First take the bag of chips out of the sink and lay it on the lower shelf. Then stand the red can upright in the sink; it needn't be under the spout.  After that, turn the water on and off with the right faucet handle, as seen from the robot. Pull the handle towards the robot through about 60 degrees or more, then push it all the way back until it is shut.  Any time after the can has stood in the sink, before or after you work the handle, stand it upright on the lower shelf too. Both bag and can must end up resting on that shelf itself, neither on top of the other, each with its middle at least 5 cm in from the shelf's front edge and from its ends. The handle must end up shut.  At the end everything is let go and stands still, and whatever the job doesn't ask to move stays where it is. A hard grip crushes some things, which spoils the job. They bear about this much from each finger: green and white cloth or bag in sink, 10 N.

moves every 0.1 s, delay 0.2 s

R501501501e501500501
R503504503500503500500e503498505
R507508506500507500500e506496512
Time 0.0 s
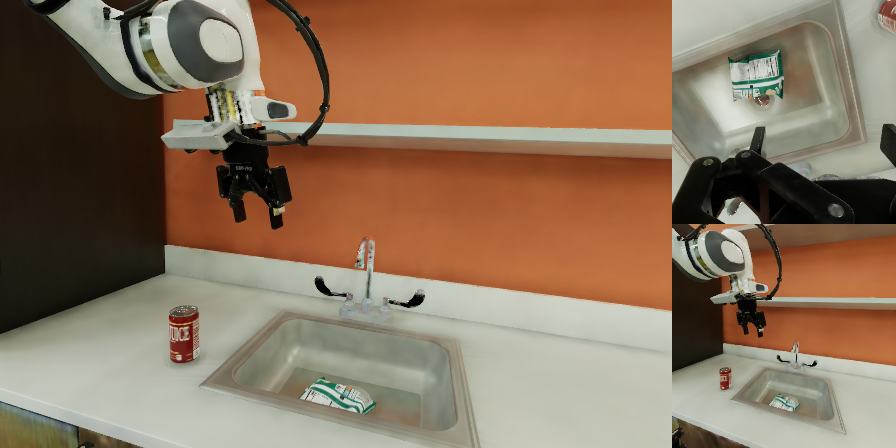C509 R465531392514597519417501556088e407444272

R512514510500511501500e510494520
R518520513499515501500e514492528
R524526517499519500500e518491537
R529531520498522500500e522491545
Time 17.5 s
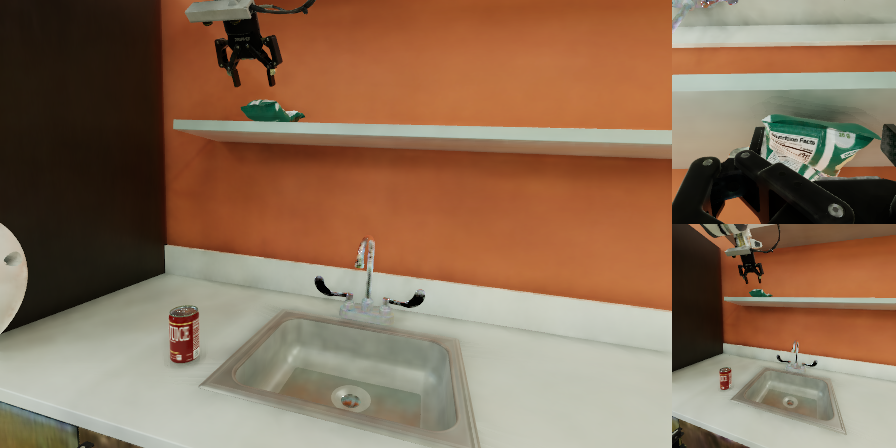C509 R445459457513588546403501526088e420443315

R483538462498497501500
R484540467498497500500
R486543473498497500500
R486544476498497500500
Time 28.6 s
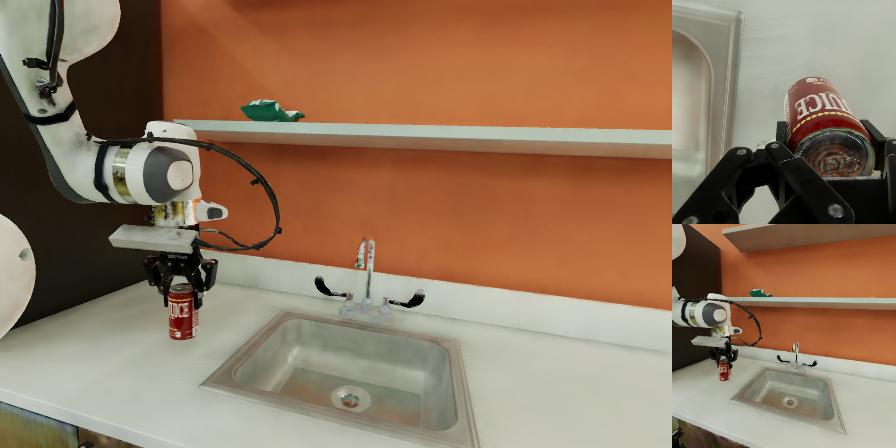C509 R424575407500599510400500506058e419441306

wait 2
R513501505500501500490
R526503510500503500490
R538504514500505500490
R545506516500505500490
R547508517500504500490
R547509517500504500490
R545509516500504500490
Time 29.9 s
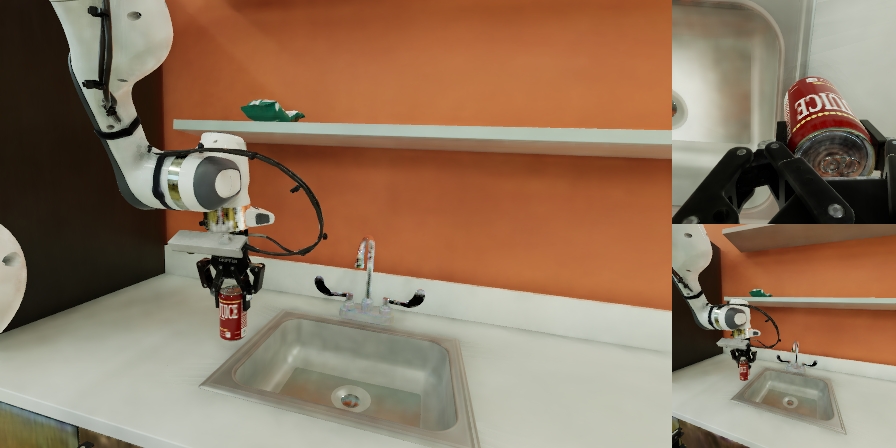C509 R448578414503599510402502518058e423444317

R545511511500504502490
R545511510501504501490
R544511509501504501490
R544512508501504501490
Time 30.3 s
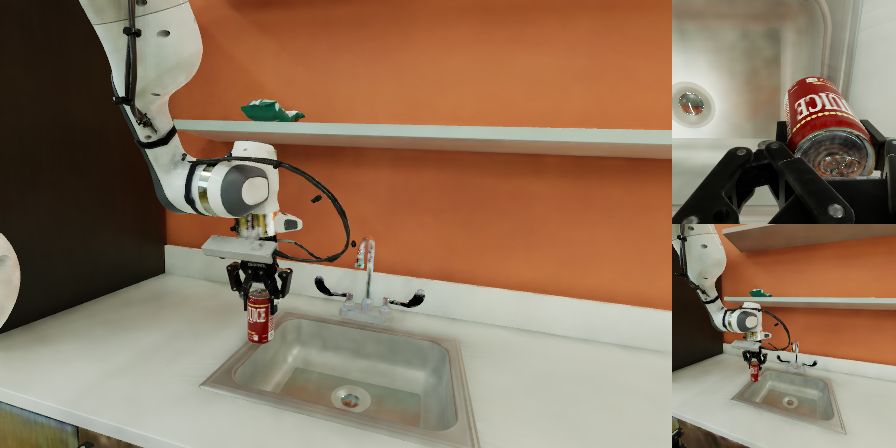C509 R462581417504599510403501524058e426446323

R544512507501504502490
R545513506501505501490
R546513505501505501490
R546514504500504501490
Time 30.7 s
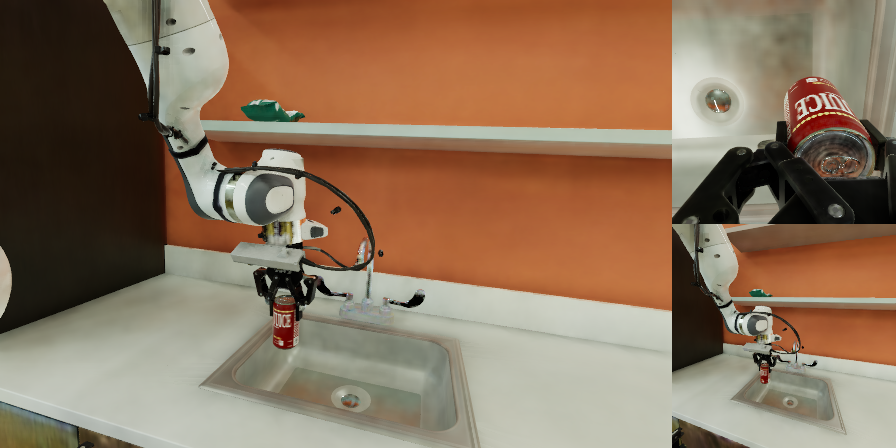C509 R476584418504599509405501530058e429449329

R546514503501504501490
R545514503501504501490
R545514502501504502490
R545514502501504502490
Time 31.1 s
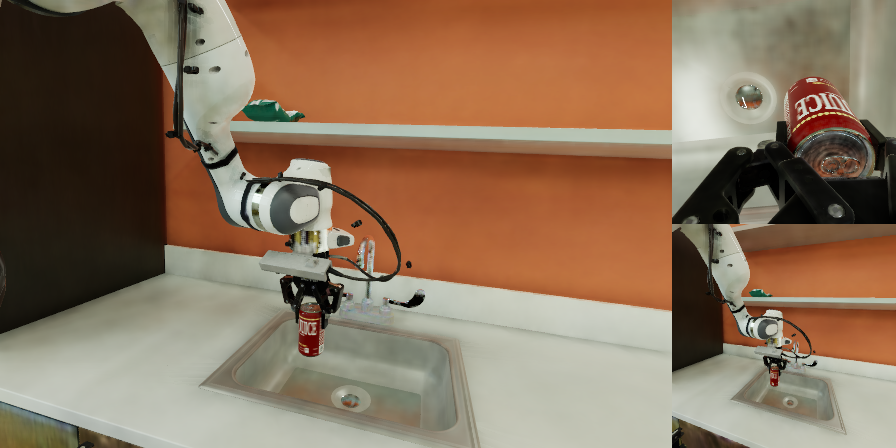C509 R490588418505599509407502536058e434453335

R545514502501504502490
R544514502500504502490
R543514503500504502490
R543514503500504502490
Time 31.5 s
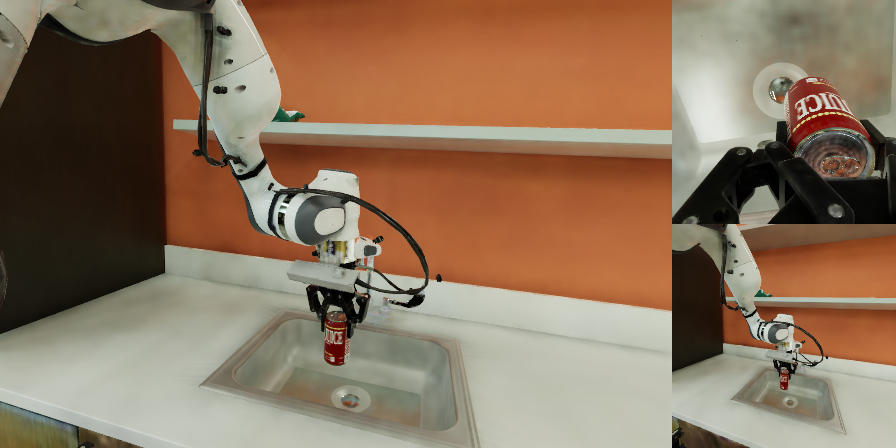C509 R504592418506599509409502542058e440458339

R543513503500504502490
R543514503500504503490
R543514503501505503490
R541519504501505503490
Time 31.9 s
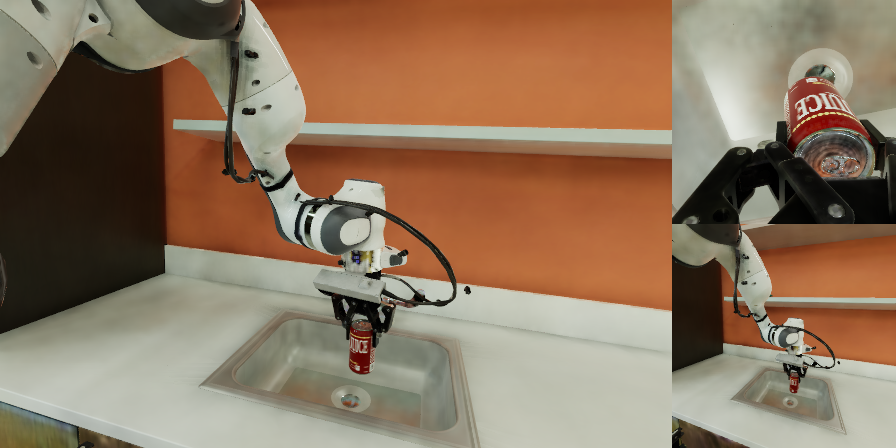C509 R518596417507599508412503547058e446463343

R538523505501505503490
R530530506501503503490
R522532507501501503490
R515529507
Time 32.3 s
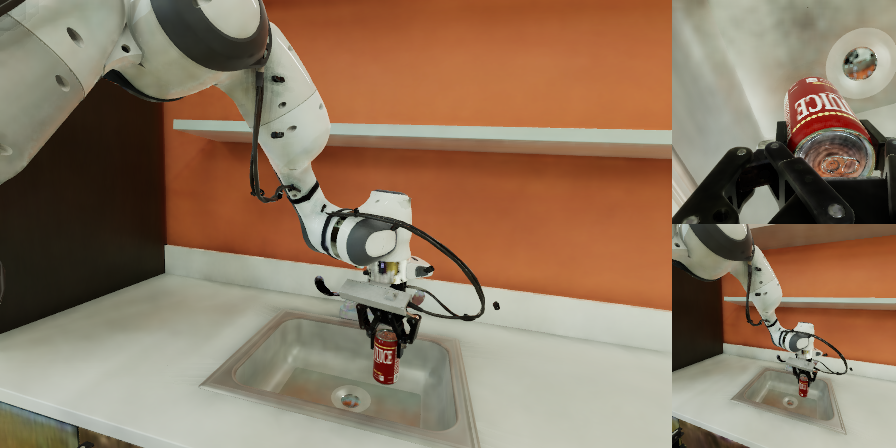C509 R531601416508599508415503553058e453470347

R509525507
R505520507502499502490
R502516507502499502490
R501513507503498501490
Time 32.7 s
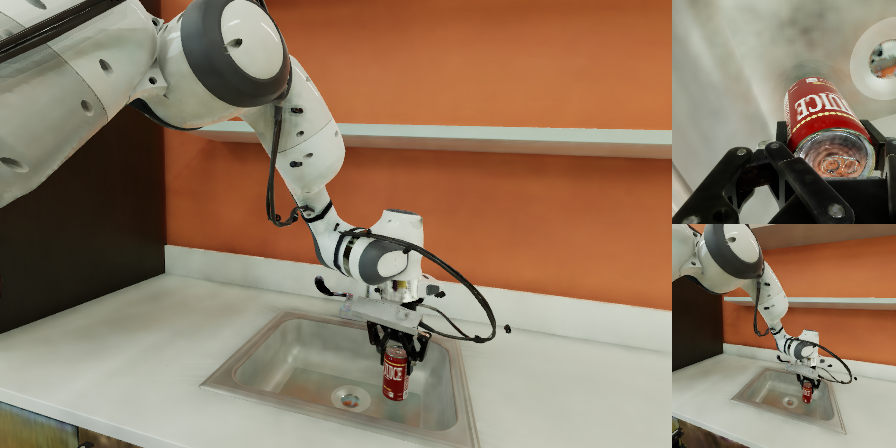C509 R536610416507600506416502555058e458478350

R502511506503498501490
R502509505503498501490
R501509504
R501508504
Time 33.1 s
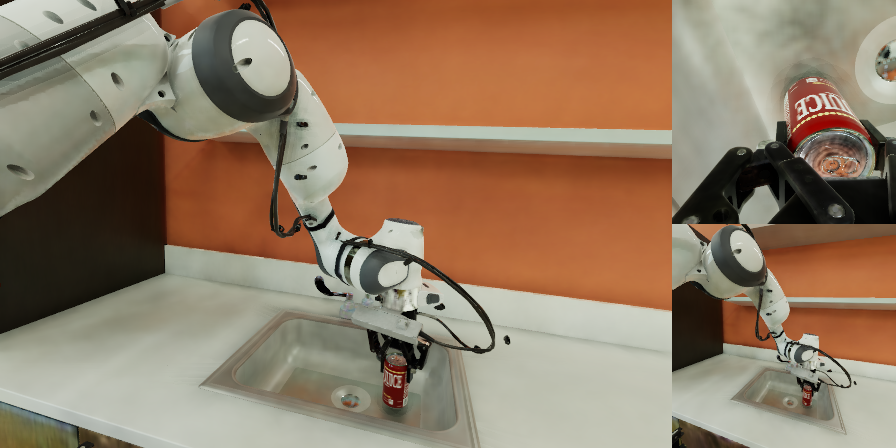C509 R536615417506600507416502554058e459481351

R500507505
R500505505
R500504504
R499504503
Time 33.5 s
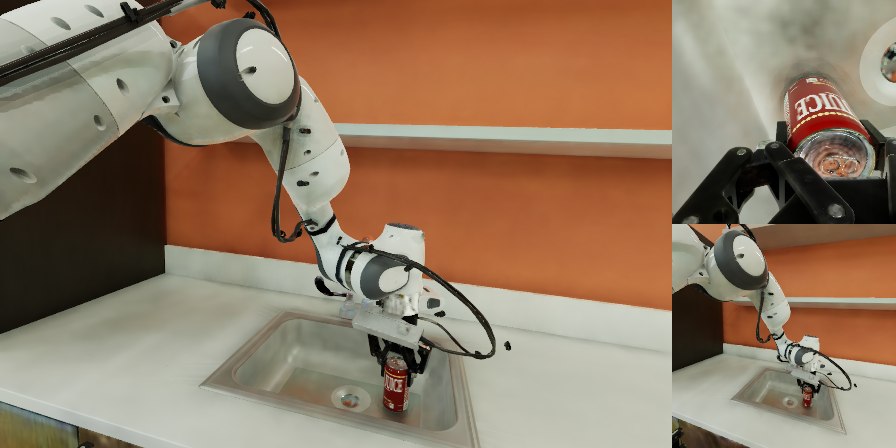C509 R537617417506600507416502554058e460482351

R499504503
R499504503
R499504503502499501531
R499504502501499501531
R499504502501499500531
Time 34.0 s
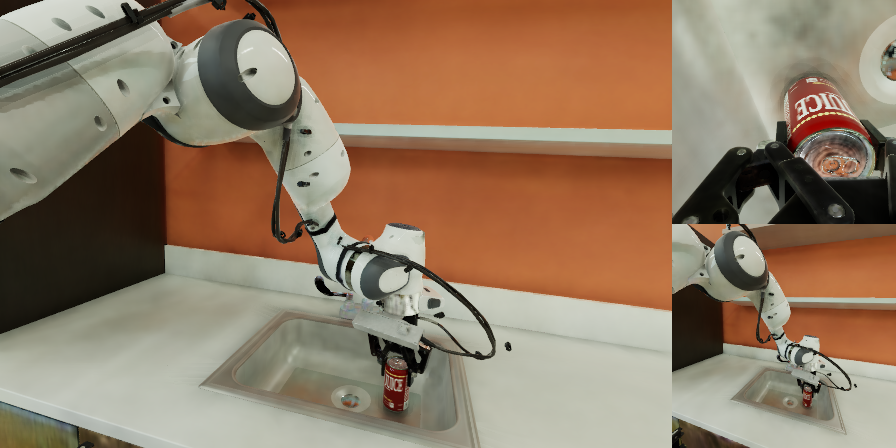C509 R537617417506600508416501554058e460483352

R499503501500500500522
R499501500500500500513
hold
R500498500
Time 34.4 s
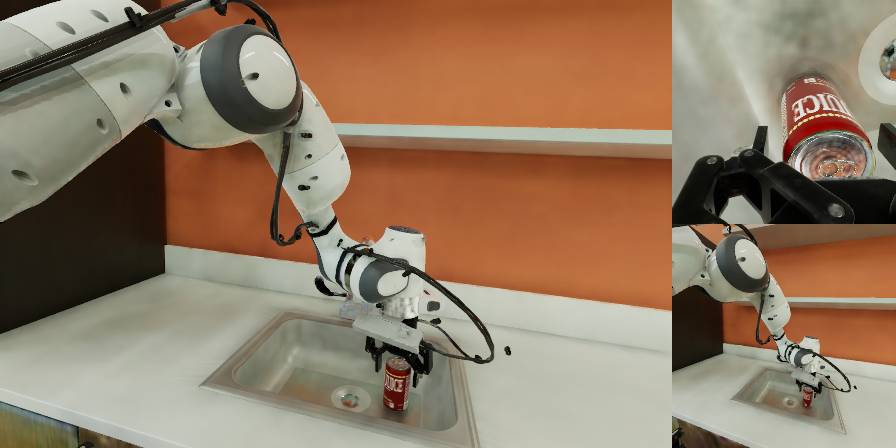C509 R537618418506599509415500553087e461483352

R500498499
R500498499
R499498499
R499498499
R499498499
R499498499
R499498499
R499498498
R499498498
R499498498
R499499498
R499499498
R499500498
R499500498
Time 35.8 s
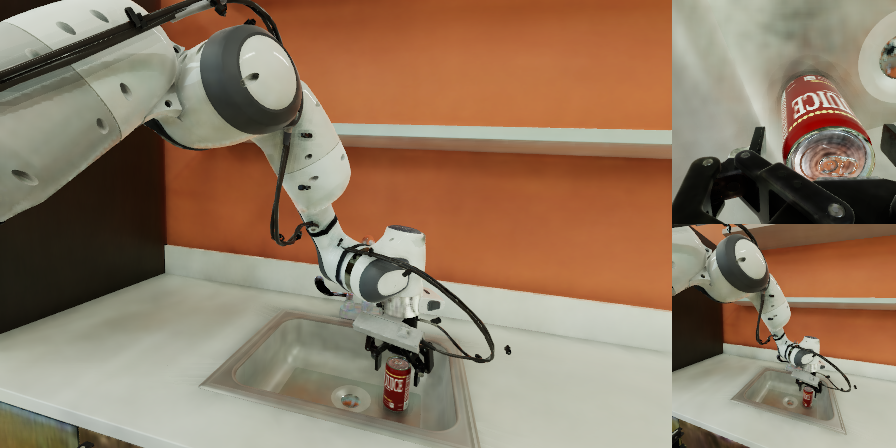C509 R537618418506599509415500553088e461483352

R499500498
R499500498
R499500498
R499500498
R499500498
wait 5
R499481498
R498463497
R499444496500499500472
R499433496500498499472
R501436498501491497475
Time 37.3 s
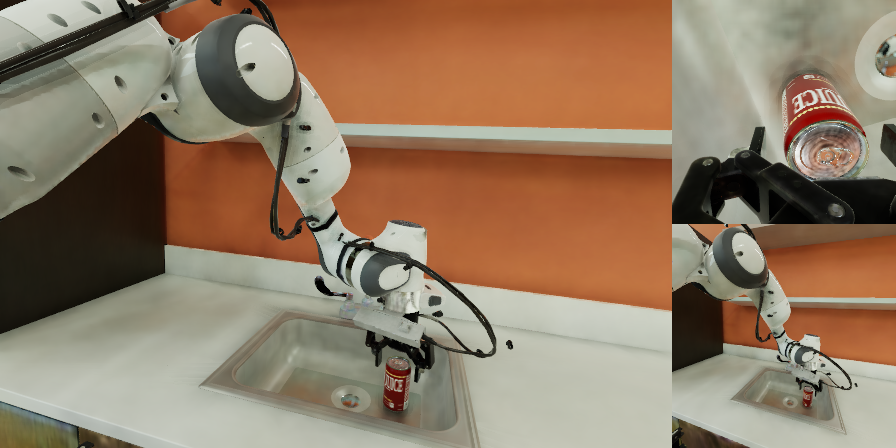C509 R537613418505599509415500553087e460480350

R503443499502484494486
R506452501503478493500
R509458503503475493500
R511462506504473492500
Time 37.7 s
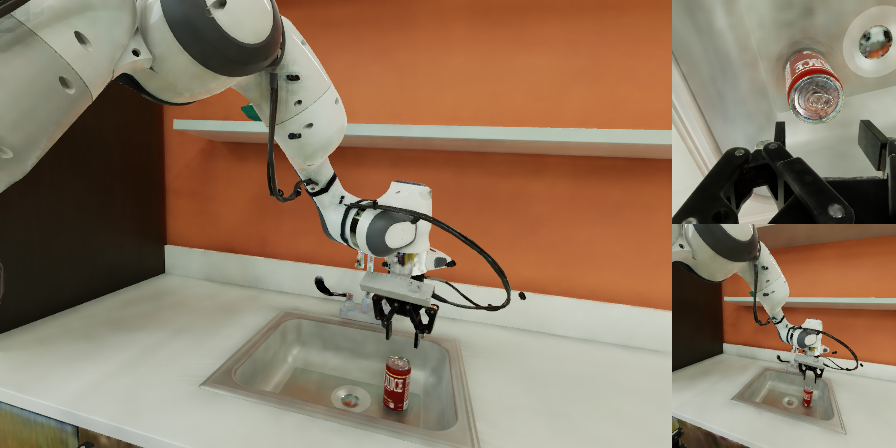C509 R539593418508599512411502546060e456470344

R512465510504473492500
R513468515505473492500
R514470520505473491500
R517473527505472491500
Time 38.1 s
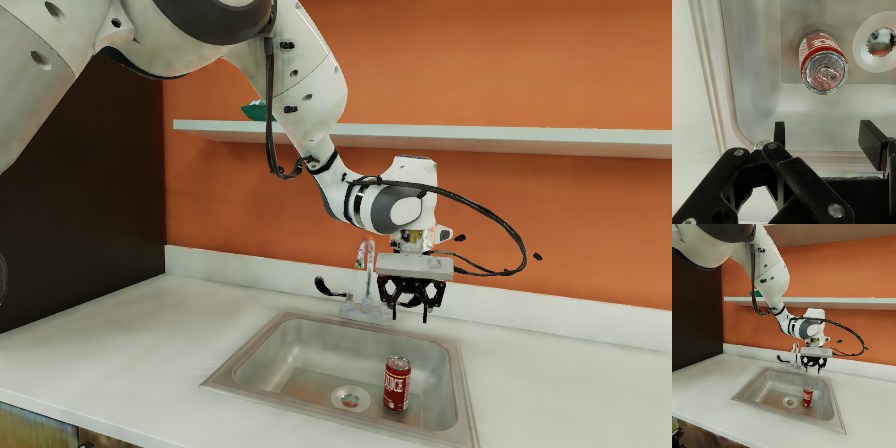C509 R542581419511598517403507522061e455465339

R520475533506472490500
R523478540506473490500
R525481545506473490500
R526487547506475491500
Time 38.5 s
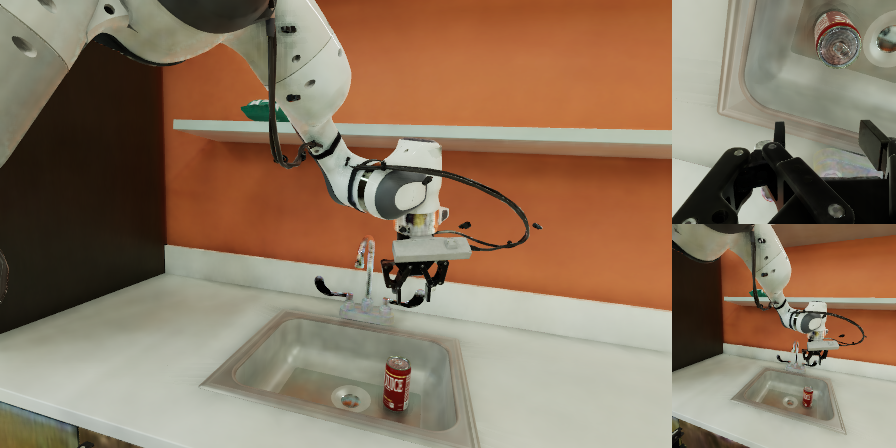C509 R544572425512596525401513495061e456463335

R526493546505478492500
R524499541504482494500
R521502532503487496500
R519503528502489497500
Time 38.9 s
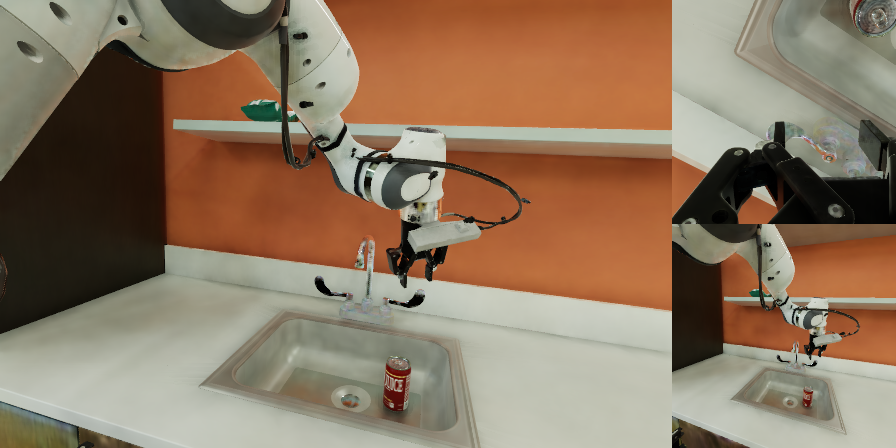C509 R547565435513594532406522473061e459465336

R518503525502490497500
R517502524502491497500
R516502523503492497500
R515502521503493497500
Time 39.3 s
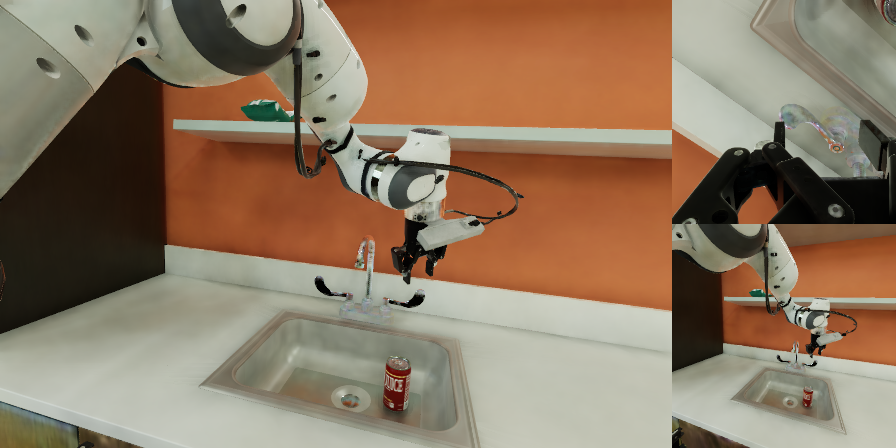C509 R550565441512593535410525464061e462469338

R514502520502493498500
R514502519502493498500
R514502518502494498500
R513503515502495498500
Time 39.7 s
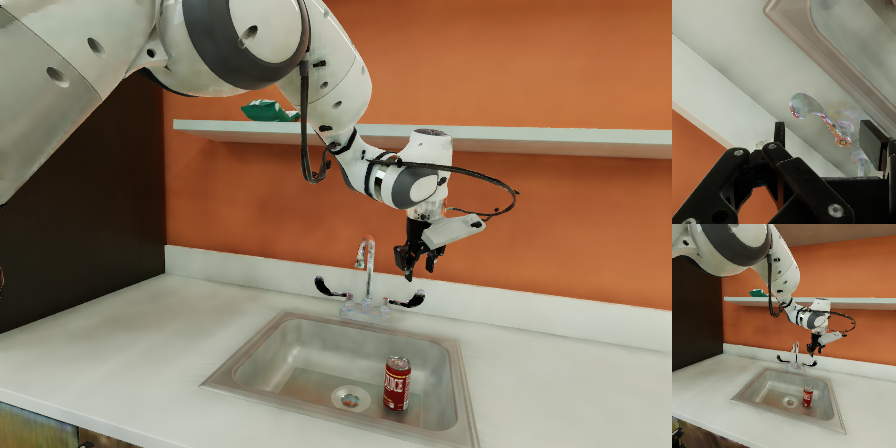C509 R551564444511592537413527458061e464472339

R512505512502497498500
R511505510
R510505510
R510504510
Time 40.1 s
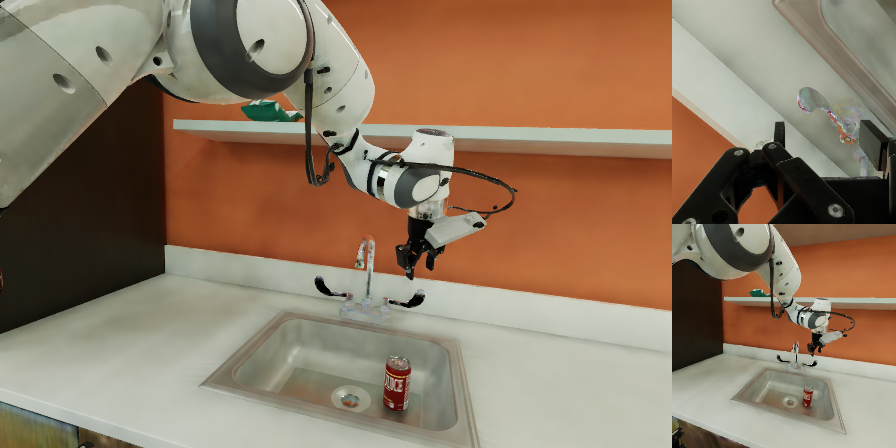C509 R552564446511592538415528455061e465473339

R510504509
R509503508
R508502506
R505500505
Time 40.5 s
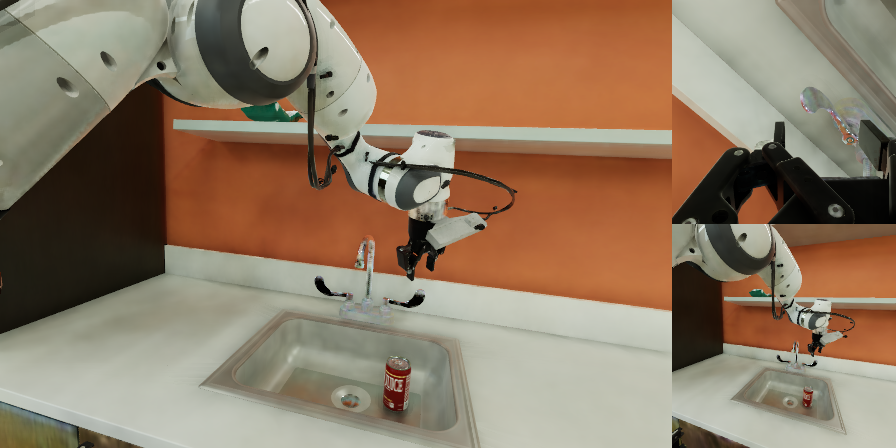C509 R553565447511592538416529455061e466475340

R502499503
R500499501
R499499500
hold
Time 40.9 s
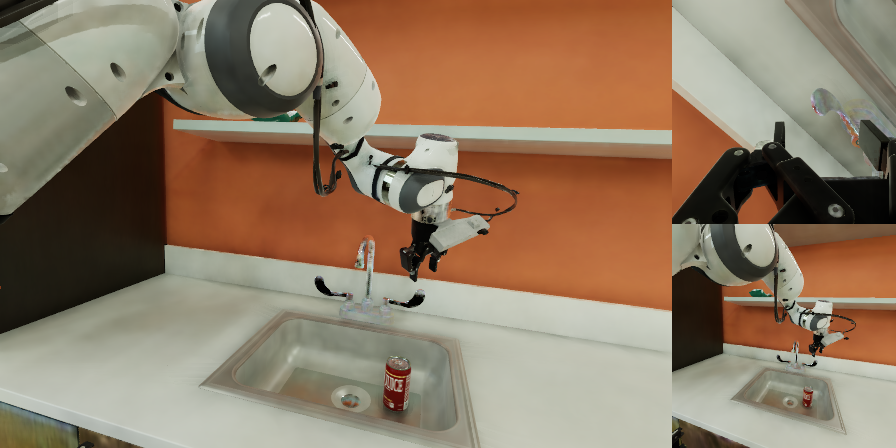C509 R555565448511591539416530455061e467477340

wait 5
R499500499
R498500499
R500512504
R502524510
R503534515
R505541519
R506540519
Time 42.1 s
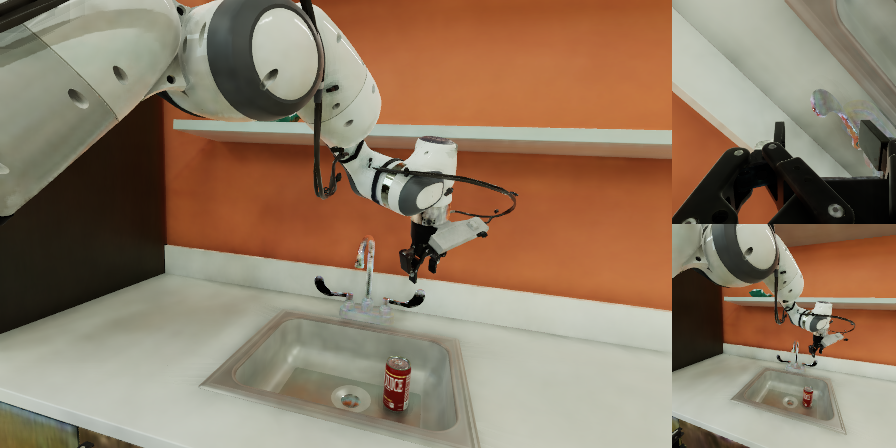C509 R555568449511591539416530454061e468478341

R506538517
R501527504501501500478
R495518492501501500478
R487508482500501500481
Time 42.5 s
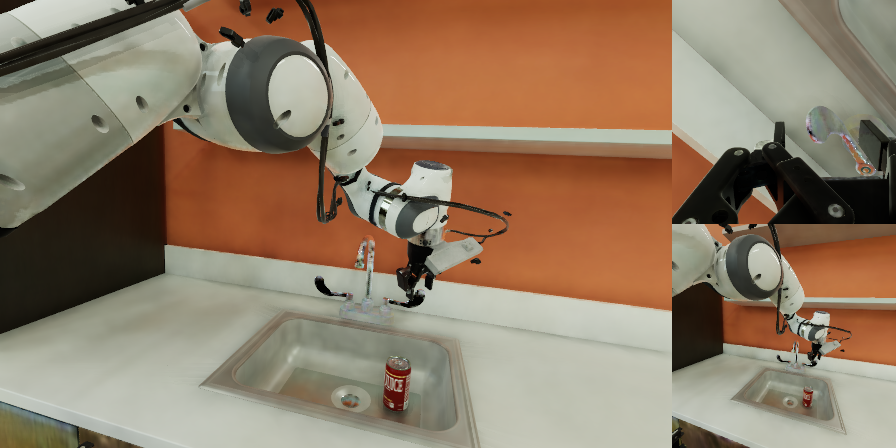C509 R554580452511592539416530454059e470484344

R478502474500500501491
R468498470
R459497468
R463497474
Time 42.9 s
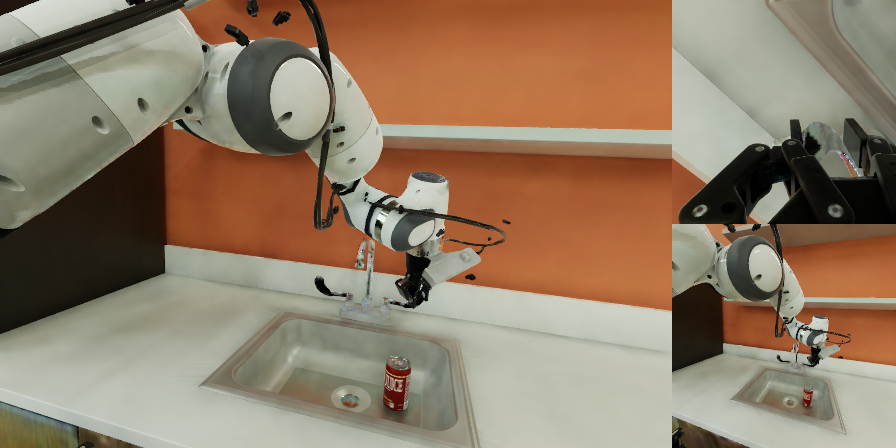C509 R554584450513591540416532455039e470484343

R460497479
R462497483
R464498485
R472498487
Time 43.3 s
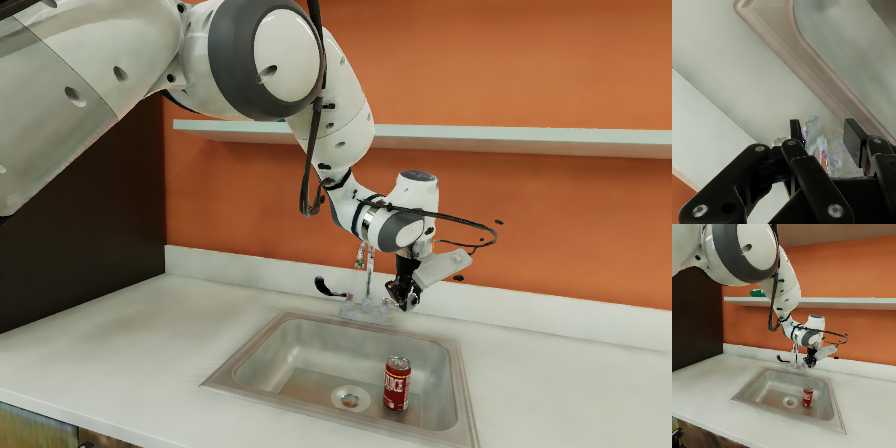C509 R546584445513591539417531454039e467476340

R475498489
R478498492
R480498493500502502500
R480498494500503502500
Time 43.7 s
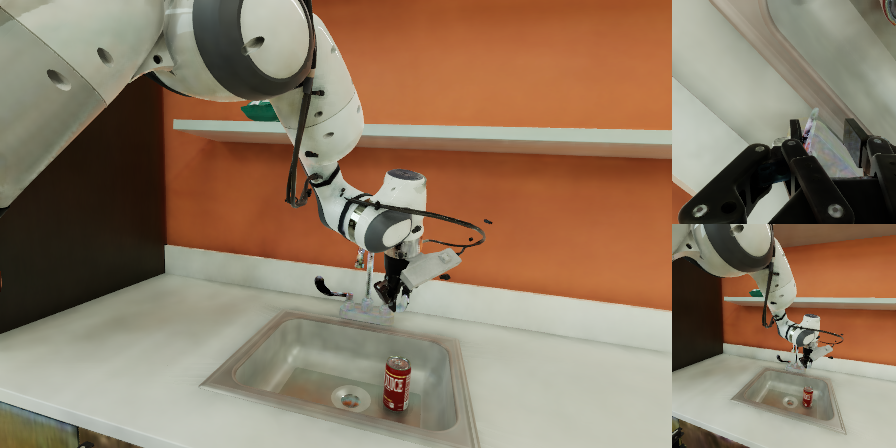C509 R540584443512591539417531453039e465472338

R481498495500503502500
R481498496500503502500
R481497496500503502500
R484497496500503502500
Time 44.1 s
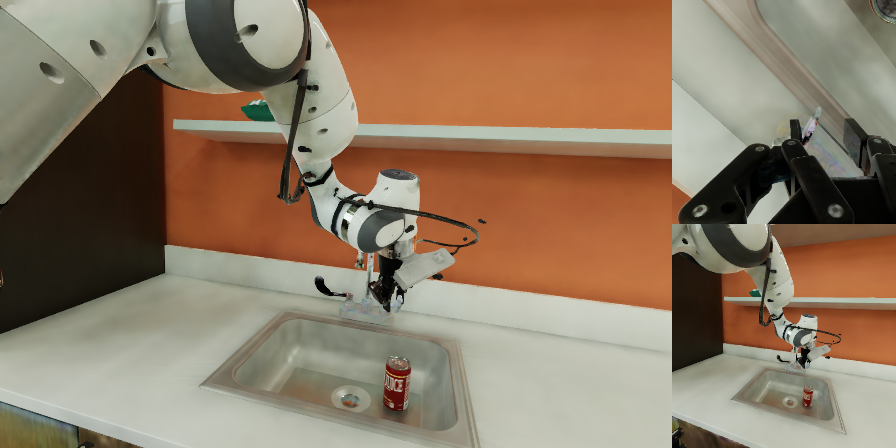C509 R536584442512591539418531453039e464471338

R488497495500503502500
R491498495500503502500
R492498495500503502500
R493498495500503502500
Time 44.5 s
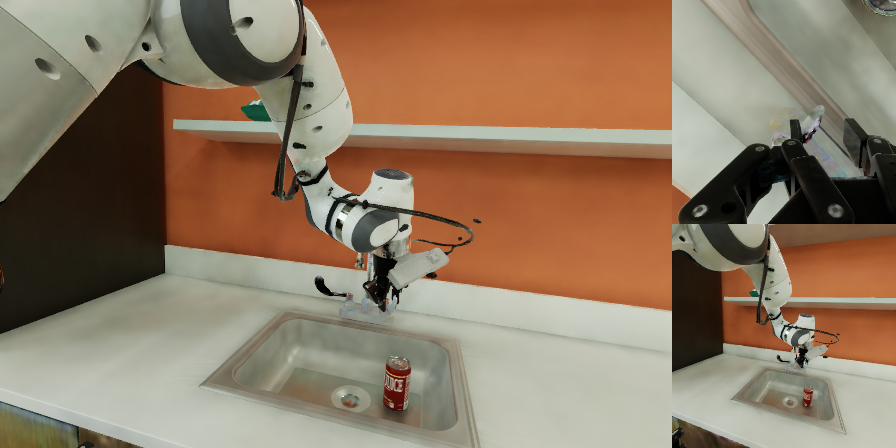C509 R534584443512591539418531453039e462470338

R493498495500503503500
R494498495500502502500
R496498496
R498499496
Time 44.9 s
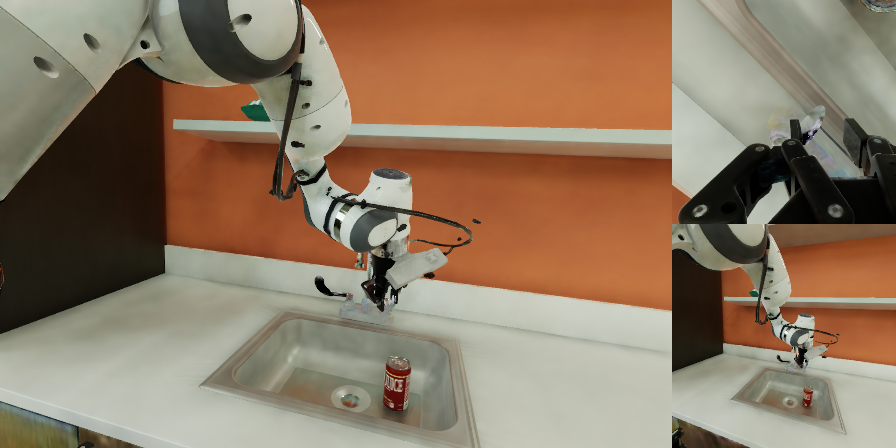C509 R533583442512591539417531454039e462469338

R499500497
hold
hold
hold
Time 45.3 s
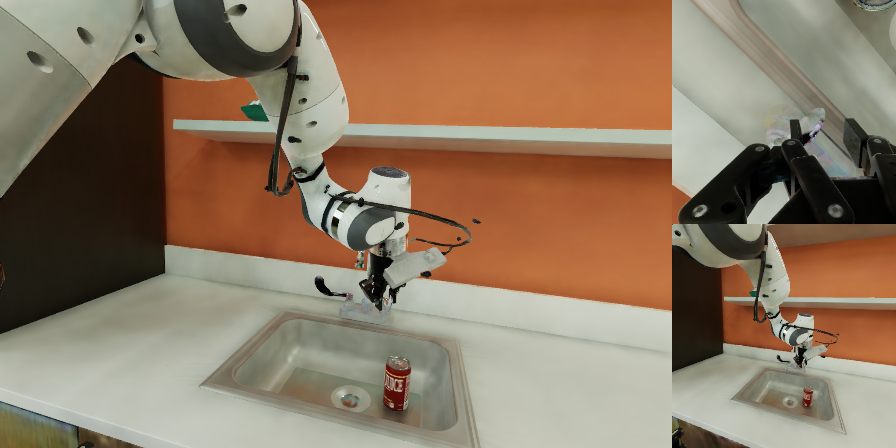C509 R532583442511591539416530455039e461468337

hold
hold
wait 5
R501500502
R512500501
